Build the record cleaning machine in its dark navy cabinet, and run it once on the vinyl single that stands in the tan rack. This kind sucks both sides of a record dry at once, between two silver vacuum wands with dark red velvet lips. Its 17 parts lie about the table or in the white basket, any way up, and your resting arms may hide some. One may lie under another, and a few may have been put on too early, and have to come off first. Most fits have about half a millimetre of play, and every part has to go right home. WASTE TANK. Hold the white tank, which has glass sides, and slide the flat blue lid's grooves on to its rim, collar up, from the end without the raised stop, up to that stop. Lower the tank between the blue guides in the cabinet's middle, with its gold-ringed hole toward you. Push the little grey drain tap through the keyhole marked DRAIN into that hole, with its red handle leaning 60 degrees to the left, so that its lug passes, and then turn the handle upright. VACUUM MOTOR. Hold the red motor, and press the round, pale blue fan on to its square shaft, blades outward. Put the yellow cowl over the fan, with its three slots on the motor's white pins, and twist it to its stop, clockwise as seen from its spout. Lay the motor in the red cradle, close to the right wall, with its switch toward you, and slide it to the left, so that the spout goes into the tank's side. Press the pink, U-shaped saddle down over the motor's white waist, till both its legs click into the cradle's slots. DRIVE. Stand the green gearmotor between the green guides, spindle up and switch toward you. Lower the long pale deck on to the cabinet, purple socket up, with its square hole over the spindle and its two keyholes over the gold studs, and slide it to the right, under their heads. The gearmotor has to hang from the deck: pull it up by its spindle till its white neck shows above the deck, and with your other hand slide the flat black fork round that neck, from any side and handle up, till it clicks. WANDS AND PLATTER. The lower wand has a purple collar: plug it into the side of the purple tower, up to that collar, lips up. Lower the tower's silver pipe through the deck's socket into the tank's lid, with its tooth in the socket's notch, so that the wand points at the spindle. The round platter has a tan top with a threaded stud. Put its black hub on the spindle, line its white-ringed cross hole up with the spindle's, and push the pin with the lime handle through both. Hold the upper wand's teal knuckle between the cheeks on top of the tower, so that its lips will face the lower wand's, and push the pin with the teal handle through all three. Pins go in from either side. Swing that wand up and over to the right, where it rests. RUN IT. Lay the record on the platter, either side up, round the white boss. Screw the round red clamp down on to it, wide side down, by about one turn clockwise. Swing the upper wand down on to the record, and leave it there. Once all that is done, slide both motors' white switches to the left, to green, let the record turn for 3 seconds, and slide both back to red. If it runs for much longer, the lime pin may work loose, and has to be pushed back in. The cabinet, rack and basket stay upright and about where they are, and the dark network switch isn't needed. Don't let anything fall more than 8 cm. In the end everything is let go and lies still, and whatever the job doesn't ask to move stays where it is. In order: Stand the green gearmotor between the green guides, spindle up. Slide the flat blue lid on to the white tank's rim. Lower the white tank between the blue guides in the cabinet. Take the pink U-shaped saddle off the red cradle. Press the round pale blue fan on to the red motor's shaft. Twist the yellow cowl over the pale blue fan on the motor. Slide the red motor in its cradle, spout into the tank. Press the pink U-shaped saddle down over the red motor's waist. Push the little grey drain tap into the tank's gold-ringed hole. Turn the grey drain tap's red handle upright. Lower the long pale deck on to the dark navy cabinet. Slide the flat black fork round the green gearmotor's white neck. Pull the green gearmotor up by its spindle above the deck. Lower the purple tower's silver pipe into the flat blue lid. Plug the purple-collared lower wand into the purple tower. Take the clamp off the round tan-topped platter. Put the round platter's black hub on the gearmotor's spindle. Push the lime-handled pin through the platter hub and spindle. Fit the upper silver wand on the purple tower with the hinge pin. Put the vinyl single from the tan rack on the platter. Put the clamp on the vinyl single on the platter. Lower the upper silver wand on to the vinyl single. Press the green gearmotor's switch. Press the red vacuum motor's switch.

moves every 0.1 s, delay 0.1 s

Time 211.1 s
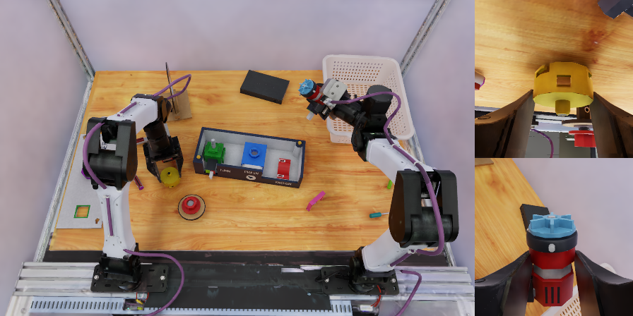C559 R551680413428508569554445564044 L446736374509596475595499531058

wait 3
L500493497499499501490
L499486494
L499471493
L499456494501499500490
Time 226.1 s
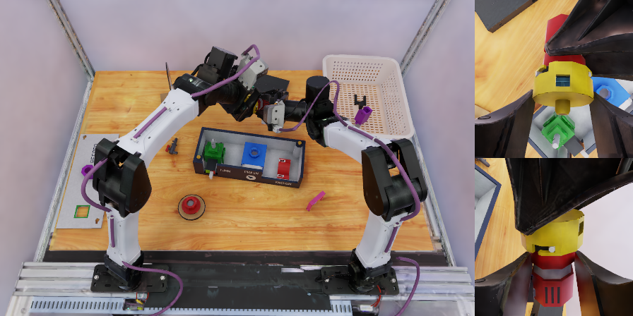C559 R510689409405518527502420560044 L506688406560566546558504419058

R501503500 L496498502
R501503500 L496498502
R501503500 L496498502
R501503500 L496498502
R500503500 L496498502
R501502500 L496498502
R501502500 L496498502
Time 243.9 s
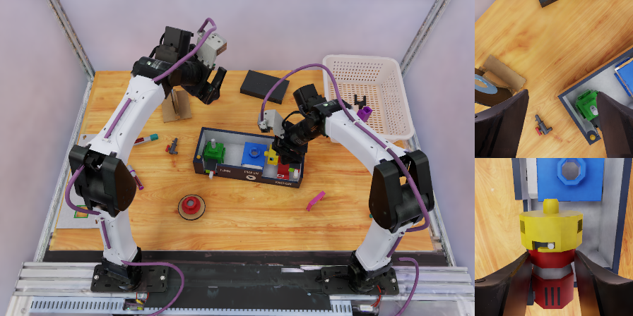C559 R531711379445583509517500599044 L480677414550565556572505430073

R502515501
R503518499
R503518499
R503518499
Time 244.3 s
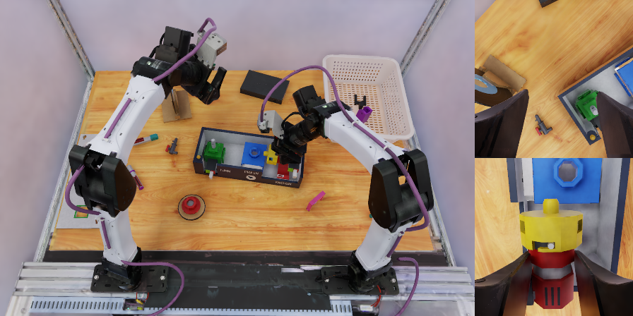C559 R530713380445583510517499599044 L480677414550565556572505430073

R504519498
R504518496
R504516496499500499490
R503513497
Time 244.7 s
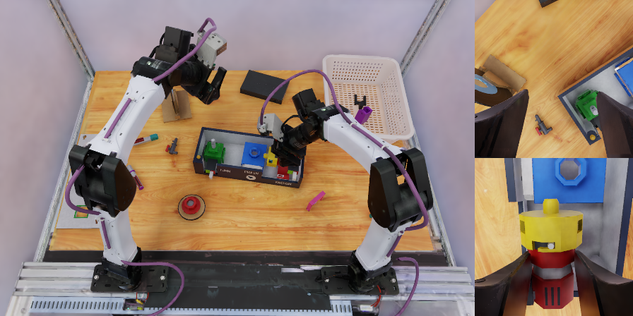C559 R531716380445583509517500599044 L480677414550565556572505430073

R503510498
R503509498
R503509498
R503509498
R503509498
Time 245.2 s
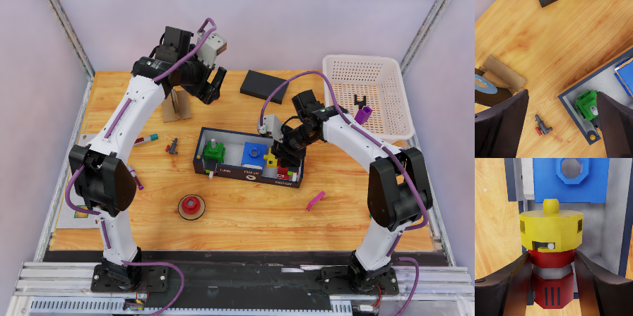C559 R531717379445583509517500599044 L480677414550565556572505430073

R503508498
R502505499
R502502501
R501500501
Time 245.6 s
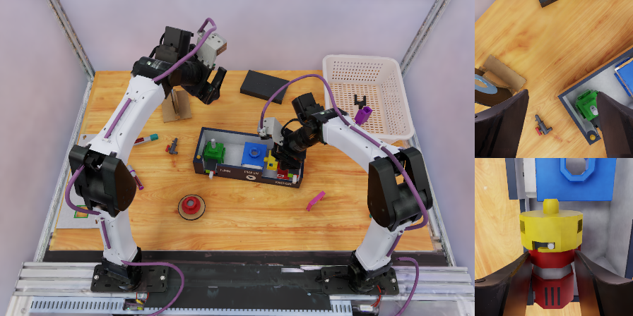C559 R531719379445583509517501599044 L480677414550565556572505430073

hold
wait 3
R504502500
R507503500
R506503500
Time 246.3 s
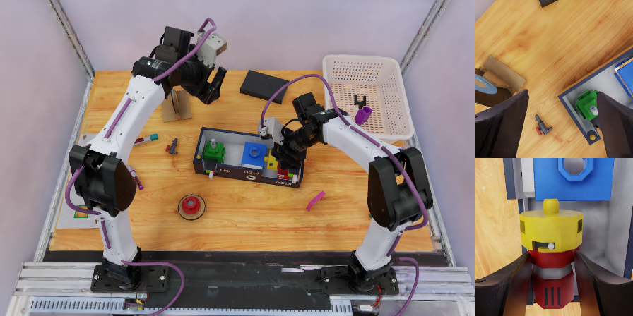C559 R531719379445583509517501599044 L480677414550565556572505430073

R503501500
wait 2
R499499500
R499499501
R499502501
R499505501
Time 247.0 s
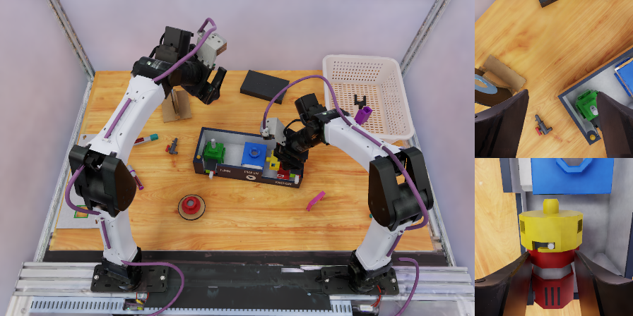C559 R533720379445583509517501598044 L480677414550565556572505430073

R499506501
R499507500
R499506500
R500506500
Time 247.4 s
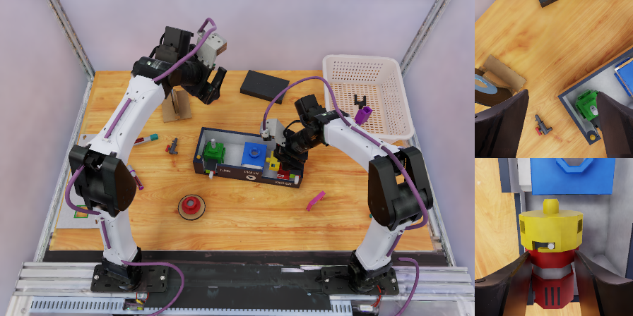C559 R533721379445583509517500599044 L480677414550565556572505430073

R500506499
R500505499
R500504499
R500503500
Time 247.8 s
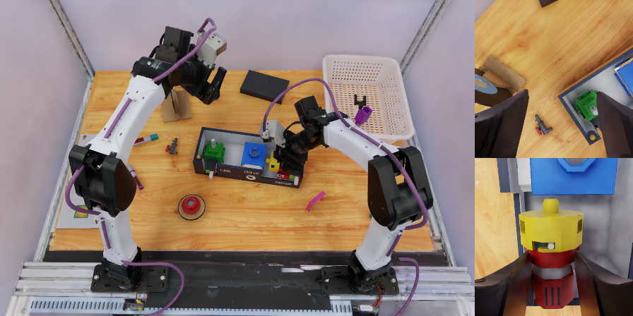C559 R533722379445583509517500599044 L480677414550565556572505430073

R500502500
hold
hold
hold
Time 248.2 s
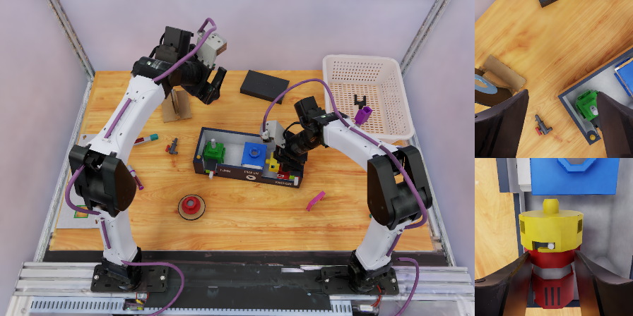C559 R533723379445583509517500599044 L480677414550565556572505430073

hold
R500503501
R499505502501500499490
R499507502
R499508502
R500509502
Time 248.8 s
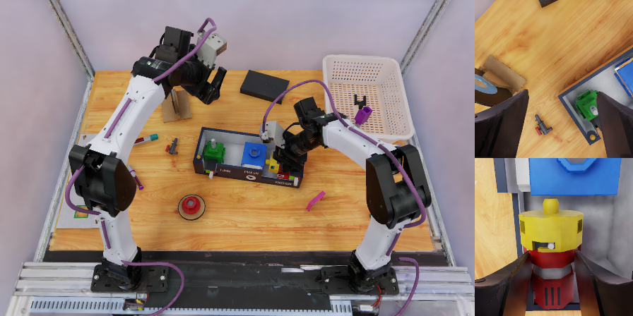C559 R533724379445583509517501599044 L480677414550565556572505430073

R501509503
R501509502
R501509501
R501509500500500499490
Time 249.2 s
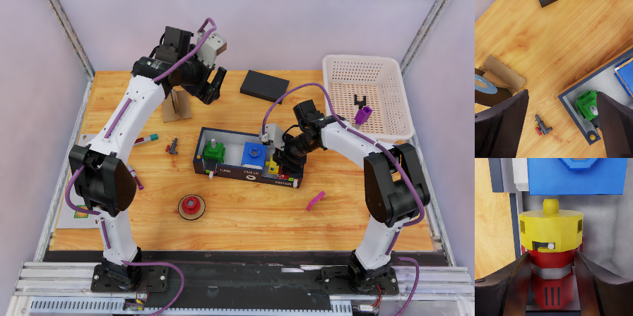C559 R533727379445583509517501599044 L480677414550565556572505430073

R501507500
R501505500
R501502500
hold
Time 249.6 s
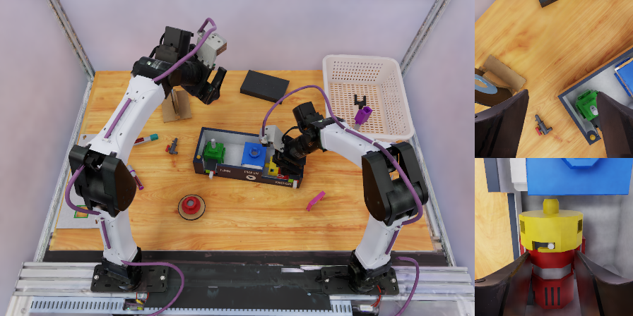C559 R533729379445583508516501599044 L480677414550565556572505430073

hold
R498501500
R495501501
R493501501500501500490
R492501501
R492500501
R490500501
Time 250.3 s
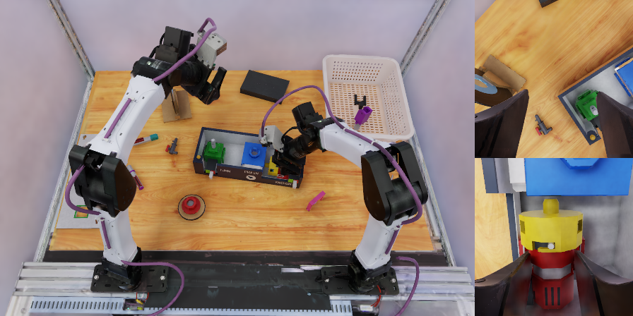C559 R532729379446584509517501599044 L480677414550565556572505430073

R489500501
R489500501
R490500501
R490499501
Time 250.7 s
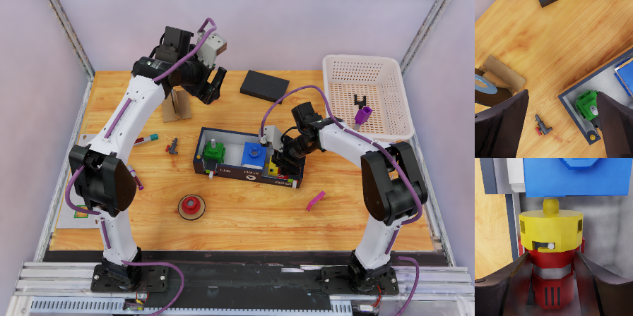C559 R532729379446584509517501598044 L480677414550565556572505430073

R490499501
R490500501
R490499501
R490499501
R490499501
R492499500
R495498499
R497497499
R497497499
R498497499
R497497499
R496497499
R494497499
R493498499
R493498499
R493498499
R493498499
R493498499
R493498499
R494498499
R494498499
R494498499
R497497499
R501497499
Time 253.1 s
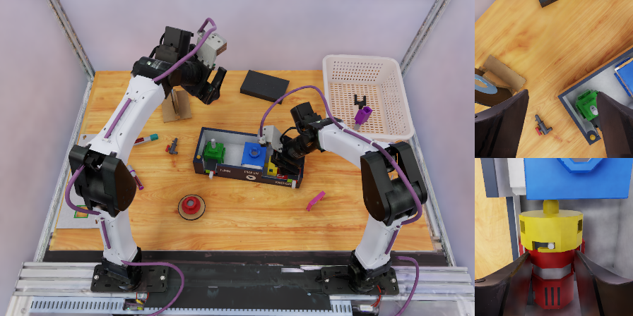C559 R531729379446584509517500599044 L480677414550565556572505430073

R505497499
R505497499
R505497499
R504497498
R504497498
R503497498
R503497498
R503497498
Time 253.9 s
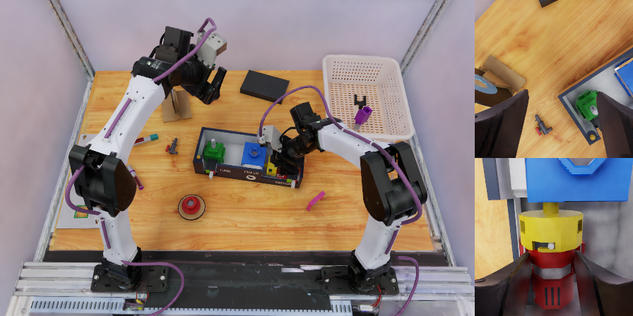C559 R531729379446584509517500599044 L480677414550565556572505430073

R501497498
R500497498
R500497498
R500497498
R500498498
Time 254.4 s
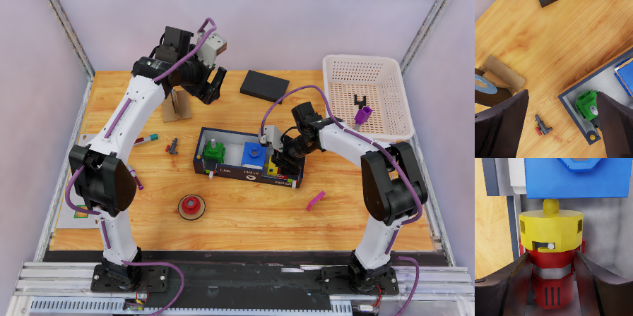C559 R532729379446583509517501599044 L480677414550565556572505430073

R500498498
hold
hold
hold
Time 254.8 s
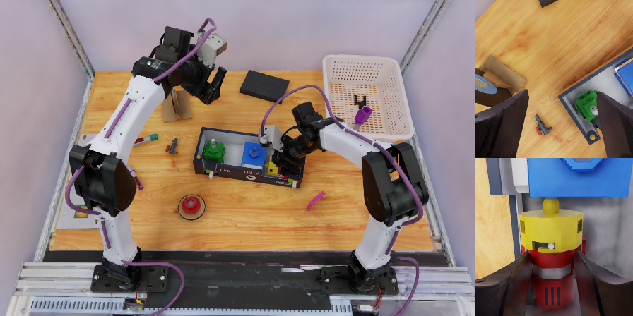C559 R532728379446583508517501599044 L480677414550565556572505430073

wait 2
R497501501
R494500502
R494500502
R495500503
R495500503
R495500503
R495500503
R495500503
R495500503
R496500503
R496500503
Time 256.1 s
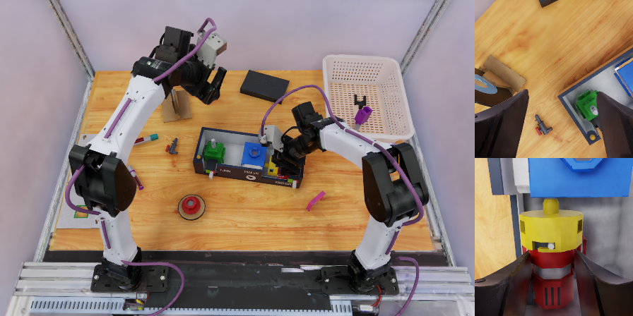C559 R532728378446583508517501599044 L480677414550565556572505430073

R498501503
R498501503
R498501503
R499501503
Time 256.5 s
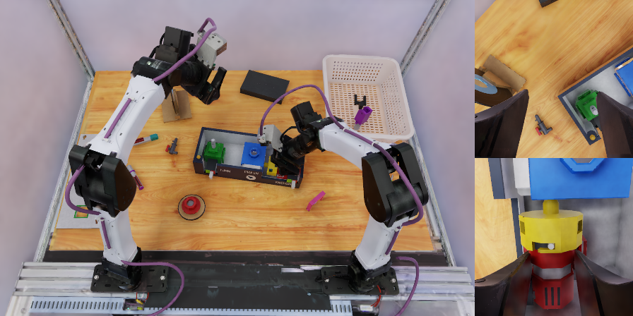C559 R531728378446584509518502598044 L480677414550565556572505430073

R499501503
R499501503
R499500502
hold
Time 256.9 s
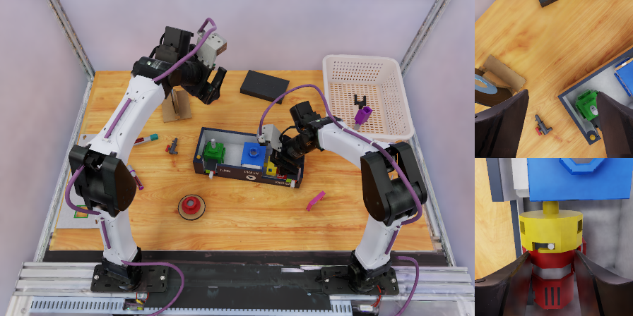C559 R531728379446584508518502598044 L480677414550565556572505430073

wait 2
R501501502502499499490
R501502503502498498490
R501502502502499498490
R501502502
R500502502
R500501502
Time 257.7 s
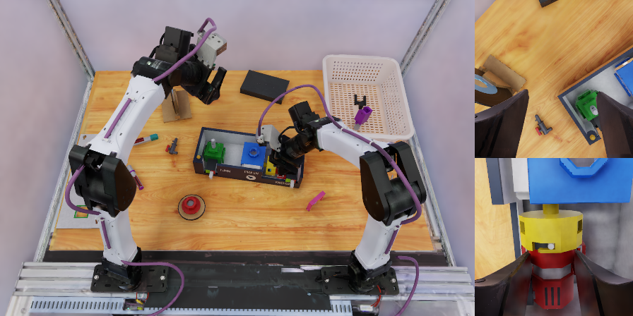C559 R530728379446584508517501599044 L480677414550565556572505430073

R499501502
R499501502
R498501502
R498501502
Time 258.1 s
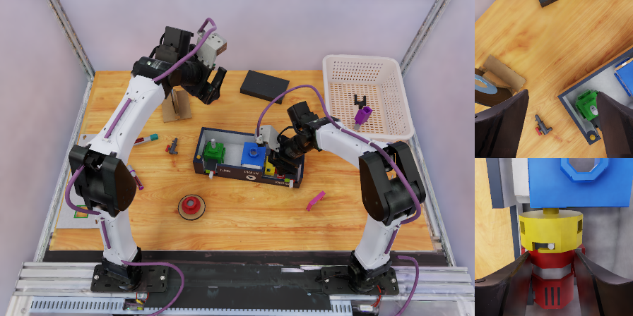C559 R530728379446584509516500599044 L480677414550565556572505430073

hold
hold
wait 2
R498499501
R495499502
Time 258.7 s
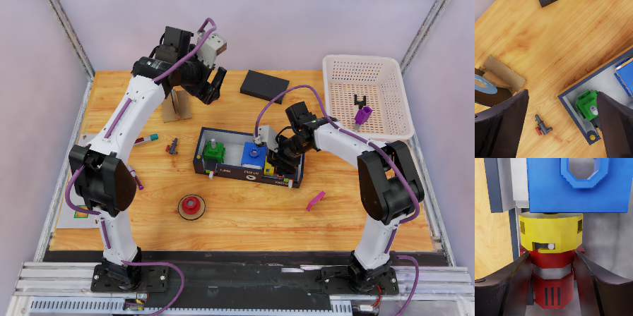C559 R529729380447584509516499599044 L480677414550565556572505430073

R495499501
R496499501
R498499500
R498499501
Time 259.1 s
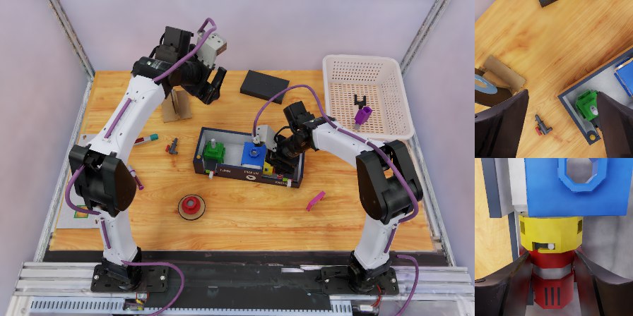C559 R528729380448585509516499599044 L480677414550565556572505430073

R498499501
R497499500
R498499500
R498499501
R498500501
R498500501
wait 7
R500500500
R501499501500500499490
hold
hold
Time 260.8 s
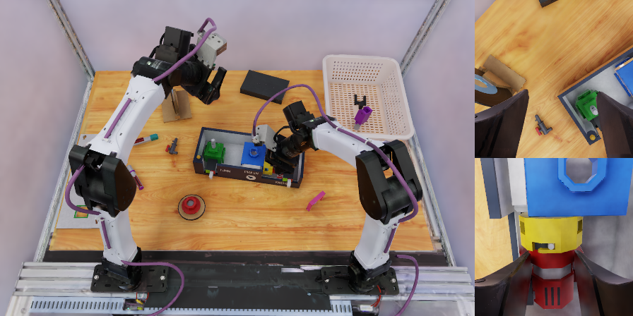C559 R528729380448585509517500599044 L480677414550565556572505430073

hold
hold
R501500500501500500516
R501500500501500500516
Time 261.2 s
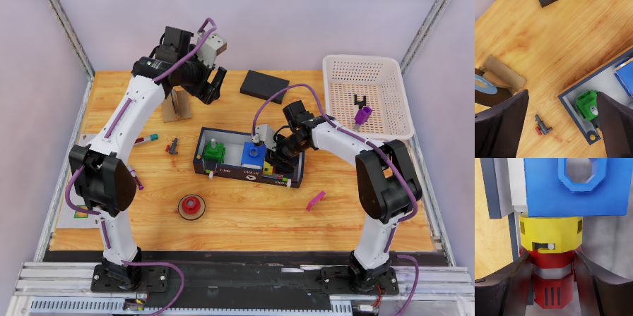C559 R528729380448585509517500599044 L480677414550565556572505430073

R501500500501500500516
R504501498
R507502498
R507502497
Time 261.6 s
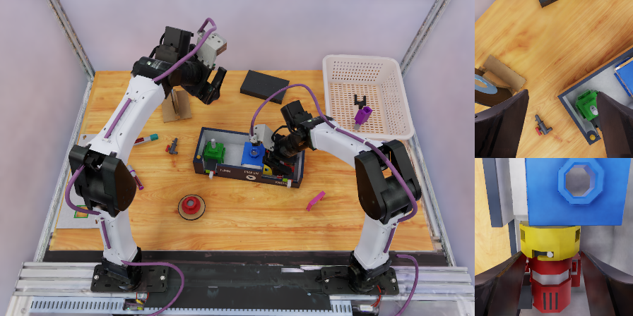C559 R526728381447584510516498599059 L480677414550565556572505430073

R507502498
R506502497
R505502497
R505502497
R505502496
R504502496
R504502496
R503501496
R502501496
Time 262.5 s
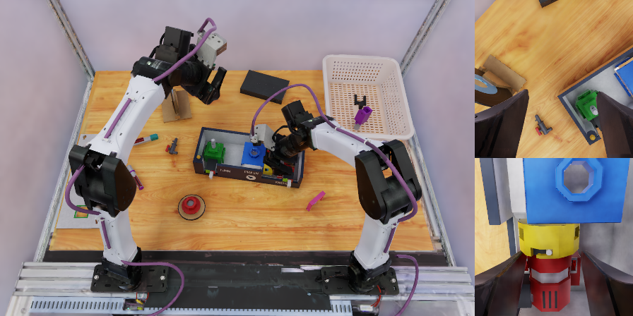C559 R527728380447584510516499599059 L480677414550565556572505430073

R502500497
R501499498
hold
hold
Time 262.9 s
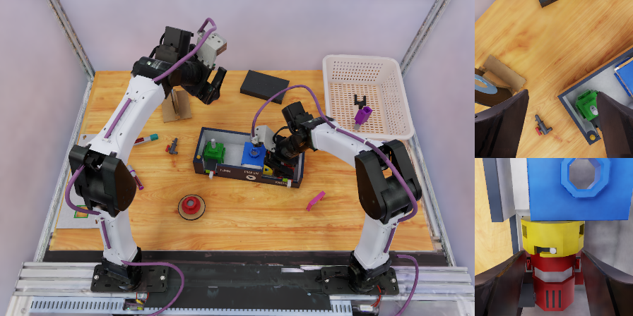C559 R528729380448585509516500599059 L480677414550565556572505430073

hold
hold
hold
hold
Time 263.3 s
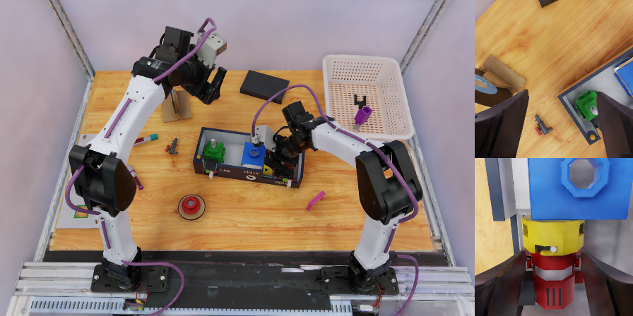C559 R528728379448585509516500599059 L480677414550565556572505430073

R501497499499500499500
R502494496
R502485495498500499500
R502476497498500499500
R503468498498503498517
R505463497498505496516
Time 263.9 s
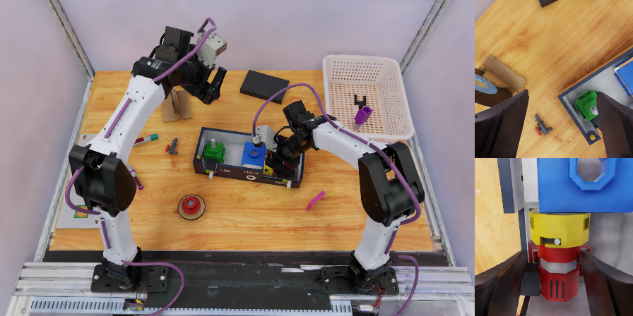C559 R529726378449586507516502599061 L480677414550565556572505430073

R513468491496512492521
R521474486495518489510
R529485479492524485508
R533492474491527483500
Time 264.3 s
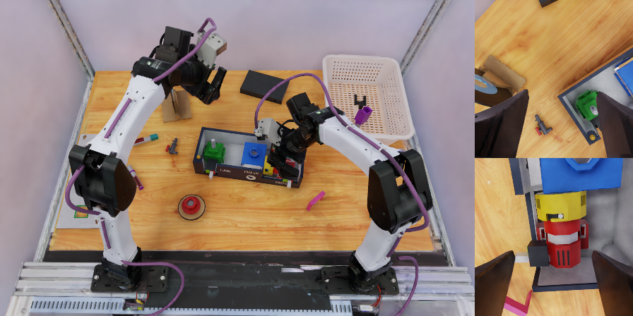C559 R533717375455589510526503596083 L480677414550565556572505430073

R534498469489528481500
R535503464488529480500
R536507462487529480500
R537509462487529479500
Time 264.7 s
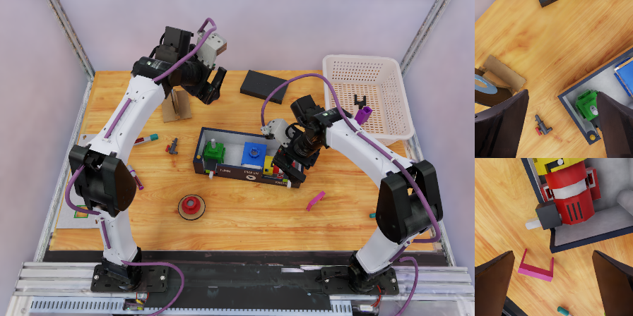C559 R541714369470595512547504588084 L480677414550565556572505430073

R535512465489528480500
R534515467490526481500
R526516473491520485500
R519514480493514489500
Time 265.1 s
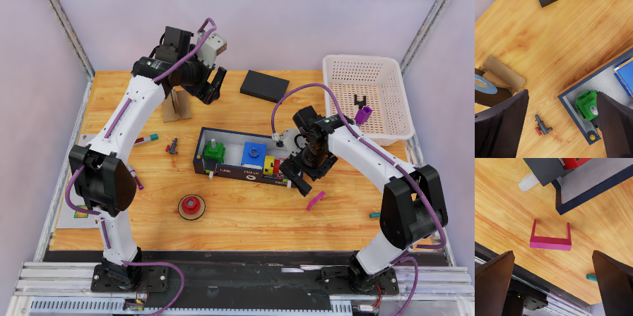C559 R552717358491599505570502571084 L480677414550565556572505430073

R511509490496508493500
R507506495498505495500
R504504497499503497500
R503503498499502497500
